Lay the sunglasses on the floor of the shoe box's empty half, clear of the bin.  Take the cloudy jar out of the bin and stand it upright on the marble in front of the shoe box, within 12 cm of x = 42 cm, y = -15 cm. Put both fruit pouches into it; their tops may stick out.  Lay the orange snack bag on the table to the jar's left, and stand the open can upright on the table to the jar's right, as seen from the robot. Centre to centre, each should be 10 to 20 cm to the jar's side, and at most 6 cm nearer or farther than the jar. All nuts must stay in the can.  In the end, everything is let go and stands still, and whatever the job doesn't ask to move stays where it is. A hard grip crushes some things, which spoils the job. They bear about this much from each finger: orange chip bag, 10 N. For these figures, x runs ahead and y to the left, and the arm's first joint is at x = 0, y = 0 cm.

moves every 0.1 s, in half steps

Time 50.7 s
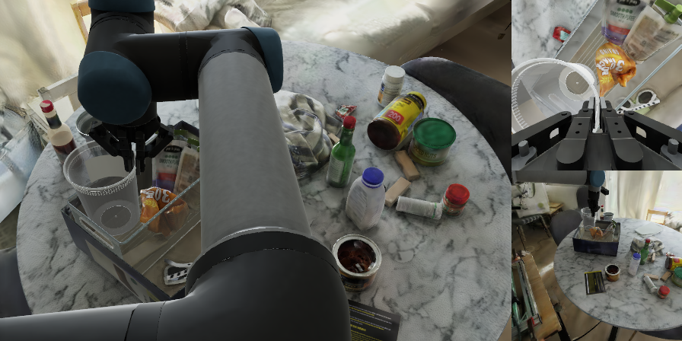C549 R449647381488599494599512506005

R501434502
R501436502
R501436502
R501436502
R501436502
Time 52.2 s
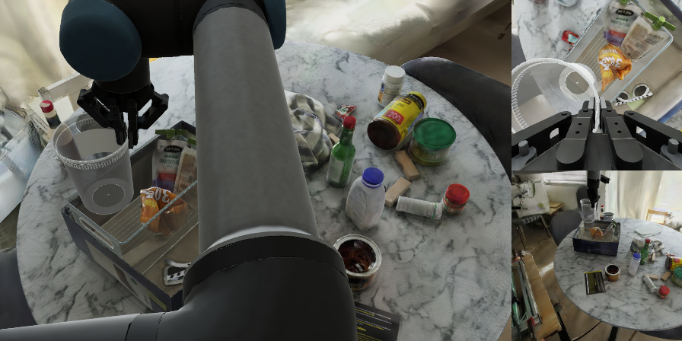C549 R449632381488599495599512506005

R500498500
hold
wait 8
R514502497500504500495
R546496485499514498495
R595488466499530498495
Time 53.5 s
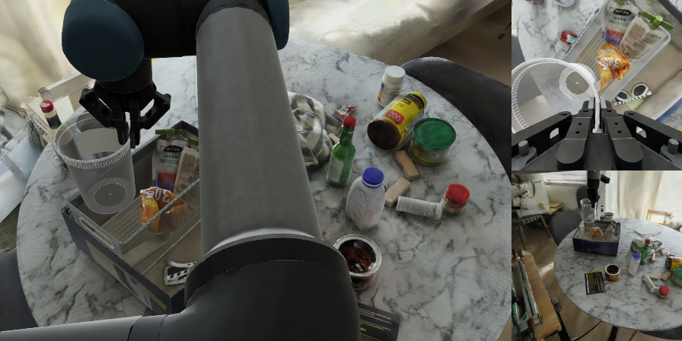C549 R451632380488599495599512504005

R649478440501548497495
R696474408502566495495
R728478376503582494495
R683484393502568495495
R688494367502574495495
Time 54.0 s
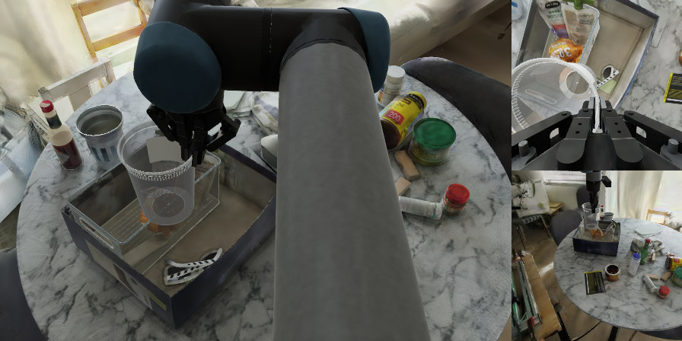C549 R478629368489599499595510472005

R686506346502578495495
R686520321503586494495
R644518352503570496495
R629528346503570496495
R608534353503564496495
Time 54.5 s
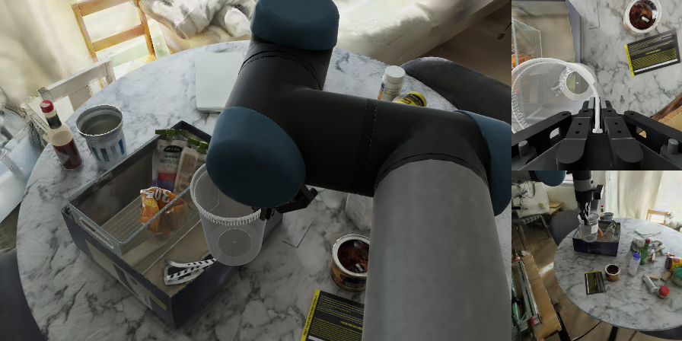C549 R502631345492600504578509438005

R593538363503560496495
R570534389503548496495
R546524424501532497495
R525514453501520497495
R514508475499510498495
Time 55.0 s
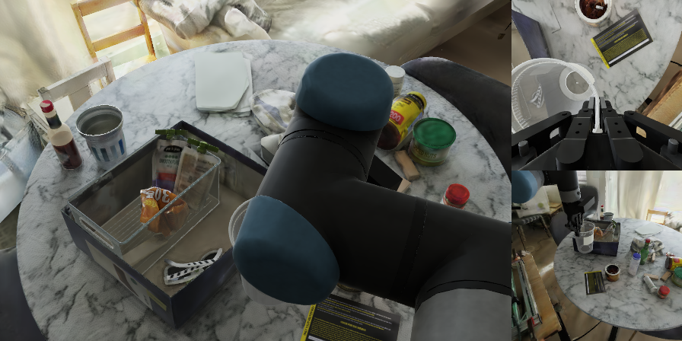C549 R512636330495600506562508422005

R507502487
R503500494
R503500496
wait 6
R498512501
R498524501
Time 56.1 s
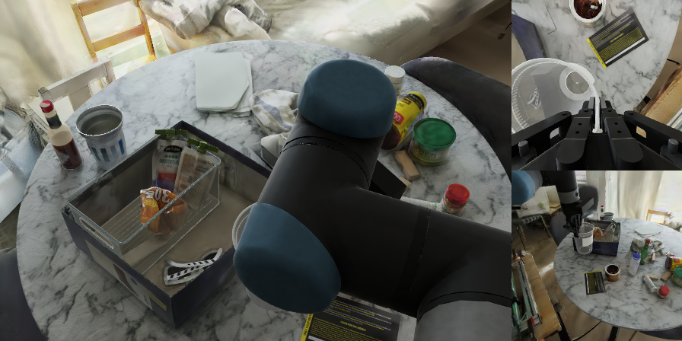C549 R513637329495600506561508421005

R498534501
R498542501
R499546503
R499550503
R499550503
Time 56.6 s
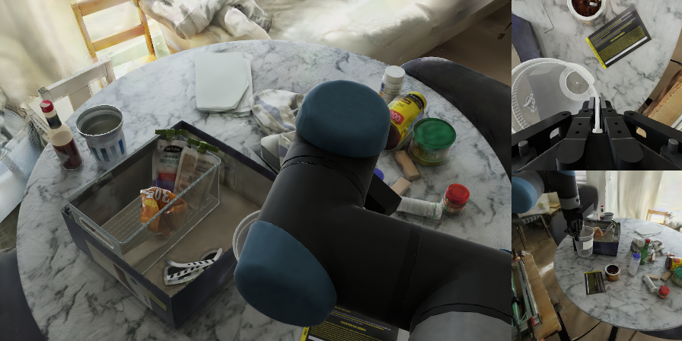C549 R513642329495600506561508421005

R499552503
R498552501
R498552501
R500546500
R498546501
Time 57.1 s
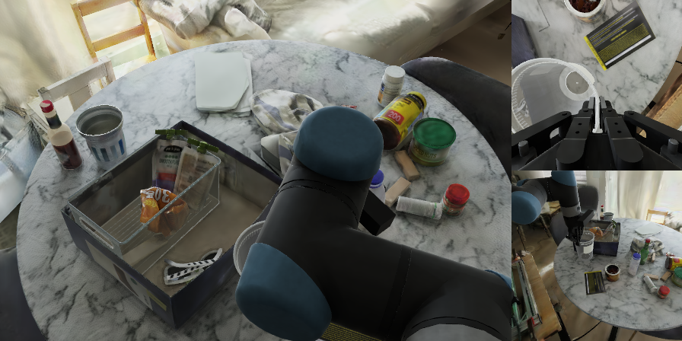C549 R513649329495600506561508421005

R498546501
R499548503
R499550503
R499552503
R498552501
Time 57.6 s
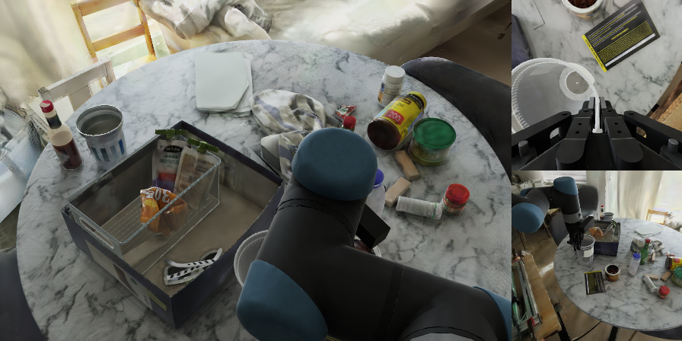C549 R513656329495600506561508421005

R498546501
R498546501
R498546501
R498546501
R498546501
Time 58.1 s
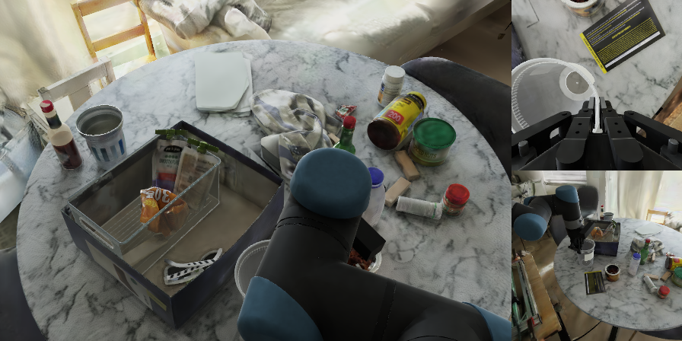C549 R513663329495600506561508421005

R498538501
R499532503
R499528503
R499524503
R498520501
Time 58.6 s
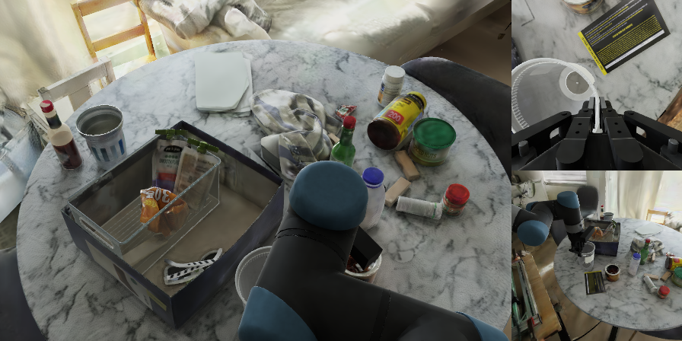C549 R513667329495600506561508421005

R500514500501500502522
R500510500501500502522
R498508501500500500522
R498506501500500500522
R498504501500500500511
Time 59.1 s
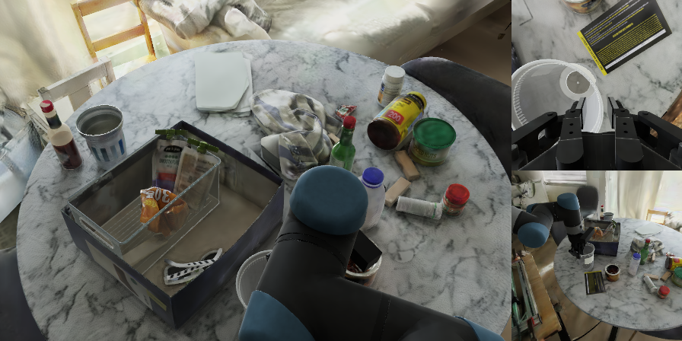C549 R513669329495600506561508421027

hold
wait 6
R500488500
R500476500
R501466502
R501456502502500499540
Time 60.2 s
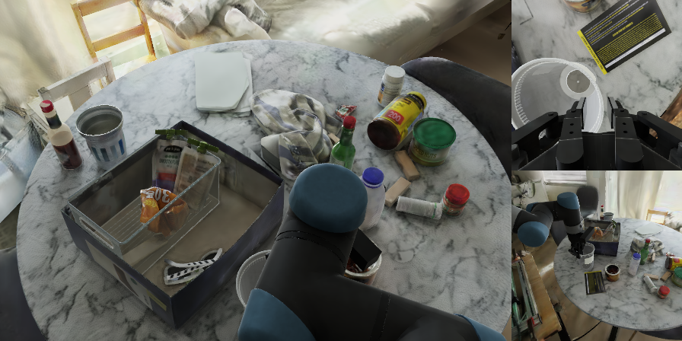C549 R513667329495600506561508421026

R501450502502500499540
R501448502502500499540
R501458502502500499540
R501470502500500500540
R502480504500500500526
